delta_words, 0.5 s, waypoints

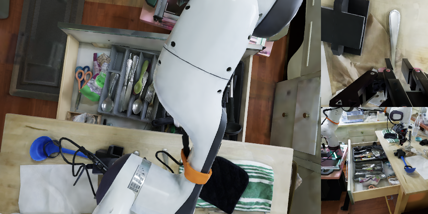R -96 678 -215, -1 100 -1, 100 1 -1, 22. Camera 751, -1 100 3, 100 1 0

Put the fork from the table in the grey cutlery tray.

R right 5 down 11 near 8 cw 1 tipright 1
